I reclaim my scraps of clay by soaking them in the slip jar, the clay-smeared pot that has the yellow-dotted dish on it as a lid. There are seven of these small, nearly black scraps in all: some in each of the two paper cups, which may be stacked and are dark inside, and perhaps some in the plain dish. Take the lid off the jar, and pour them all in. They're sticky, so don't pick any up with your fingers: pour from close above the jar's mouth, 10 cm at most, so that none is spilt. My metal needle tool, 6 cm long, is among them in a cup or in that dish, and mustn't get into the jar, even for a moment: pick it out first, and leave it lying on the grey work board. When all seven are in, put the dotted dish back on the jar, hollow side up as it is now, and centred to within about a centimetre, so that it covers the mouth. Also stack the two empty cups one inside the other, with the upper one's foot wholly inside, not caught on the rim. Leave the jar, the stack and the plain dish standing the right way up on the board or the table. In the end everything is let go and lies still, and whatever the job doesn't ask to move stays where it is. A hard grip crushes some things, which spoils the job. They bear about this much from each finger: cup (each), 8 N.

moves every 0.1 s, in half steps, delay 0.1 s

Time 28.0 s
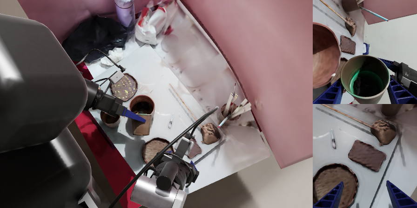C572 R523775295528580553588500453075e478703202 L493766322591534474527407474062e384699364

R535408490522524487520 L504500520449480516500
R528430492518520489506 L503500518446482514500
R518452494512514492500 L504500520445482511500
R507476498505506497500 L503502521447484507500
R503492500 L500502521445484505500
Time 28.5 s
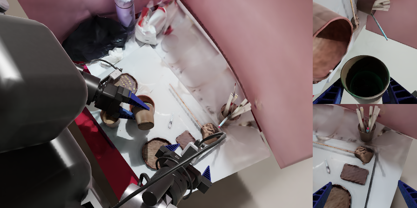C572 R530757293545568558579500439102e467701197 L495765326592531474538412530062e392696371

L499506520445486505500
L500504518445486505500
L497506519444486504500
L496506517444488504500
L495506515454492505500
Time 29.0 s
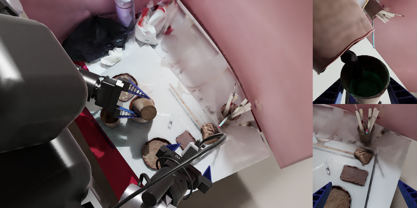C572 R530757293546568558579500438102e466701197 L495765331594520473533444576062e399697371

L498502514462494504500
L499502507480496501500
L497504503
hold
hold
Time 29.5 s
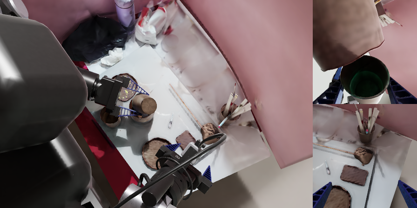C572 R530757293545568558579500438102e466701197 L495765333595515473531463588062e401699370

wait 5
L497498495520504499500
L494494492542508497500
L482484490563512494500
L474480488579514494500
L464480487583518495500
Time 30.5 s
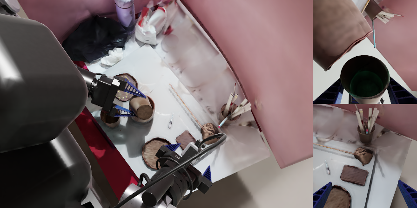C572 R530757293545568558579500438102e466701197 L491765332594524474535432564062e395695372

L459478489585522494500
L456484496586524487500
L455486500584526483500
L454494505584528483500
L455496509584528480500
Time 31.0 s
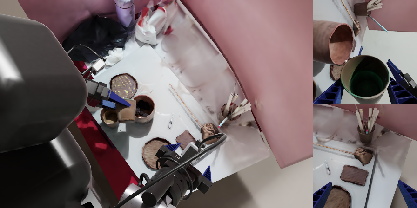C572 R530757293545568558579500438102e466701197 L480763330591534477531406486062e377689371

L455502512584526480500
L456506515585526481500
L459506526587514488500
L463504534590502491500
L464502532585494494500e422506364
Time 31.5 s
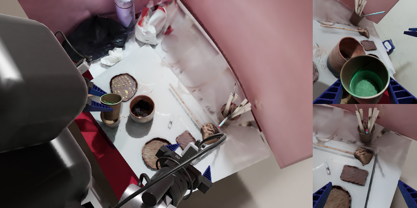C572 R530757293545568558579500438102e466701197 L469764334592536486508447416062e363687360

L466504534581492496500e445506365
L474502530559494496500
L479504524541496498500
L491502513521498500500
L496502505
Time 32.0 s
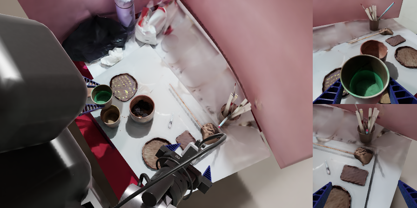C572 R530757293545568558579500438102e466701197 L462764340594534509509499400062e352689337

L499500504
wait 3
L510502485
L520506467
L527508457
L524512454
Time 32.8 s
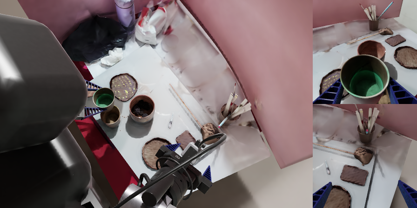C572 R530757293545568558579500438102e466701197 L465765336594534510510501400062e353690332

L515518468
L507522482
L505526494
L505526494
L502530494
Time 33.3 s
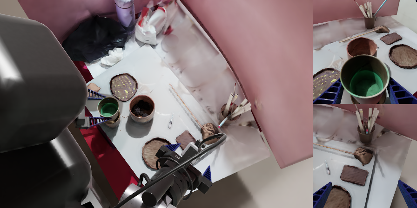C572 R530757293545568558579500438102e466701197 L467770331594534510510501401062e357695328

L502530494
L501518496
L503506497
L503498497
L503498497
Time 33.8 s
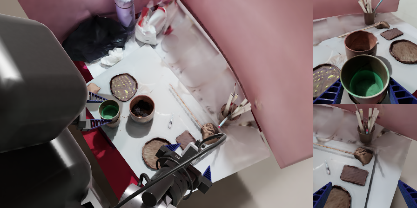C572 R530757293545568558579500438102e466701197 L467775331593534510510501401062e360697329

L503498497
L503498497
L503498497
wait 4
L500500500500500500526
L500500500500500500526
L500500500500500500516
hold
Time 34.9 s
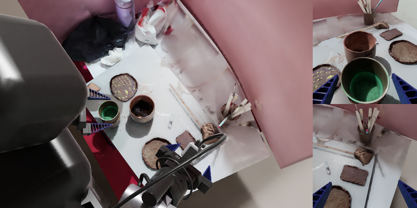C572 R530757293545568558579500438102e466701197 L467775330594534509510501400086e359697329

L487480499
L473460498
L469452518501504508500
L474450536500510516500
L505466573502518525495
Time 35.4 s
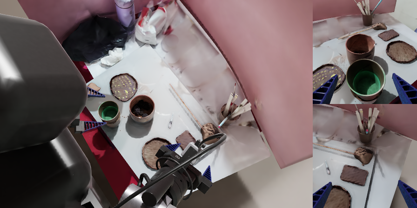C572 R530757293545568558579500438102e466701197 L463768332592538507507500400087e355691332

L530490597501526535495
L546510612505526546495
L545530607508524555495
L541550596511518560495
L538564594516514564495
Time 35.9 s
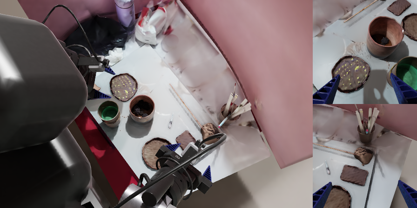C572 R530757293545568558579500438102e466701197 L469772353568573490486500401079e363691353

L532570576513512561495
L531566572513512559495
L519554554510508546495
L516538540507506532495
L503522521503502518495
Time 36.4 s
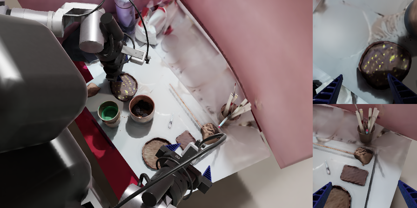C572 R530757293545568558579500438102e466701197 L475788370525597494476500403071e396700367

L501506508500500506495
L494502500499500502495
L496502502500500500495
L495502503502500501495
L495502503500500503495
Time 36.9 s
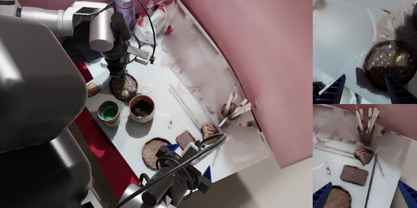C572 R530757293545568558579500438102e466701197 L476789372521598495475500403062e402700368

L497502500499500502495
hold
hold
hold
hold
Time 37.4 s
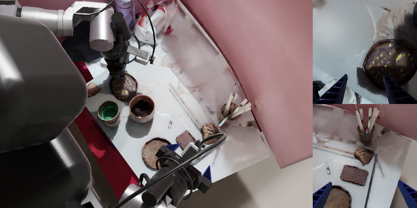C572 R530757293545568558579500438102e466701197 L476789372520598494475500403057e402700368

L499514502500500500467
L502528501500500500467
L501530496500500500479
L504522495
L503518497
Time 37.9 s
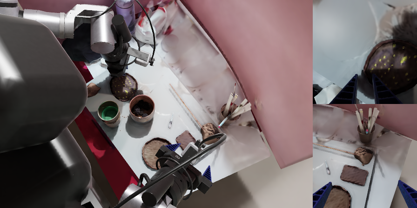C572 R530757293545568558579500438102e466701197 L475794372520598495475500403024e403701367

L503518497
L503510497500500500476
L503504497500500500476
L504500498500500500489
L503500497500500500495
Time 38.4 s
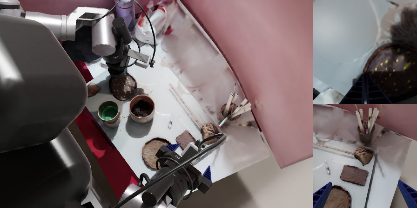C572 R530757293545568558579500438102e466701197 L476797372520598495476500403005e404702366

L503500497
L501500496
L501500496
L503500497
L503500497
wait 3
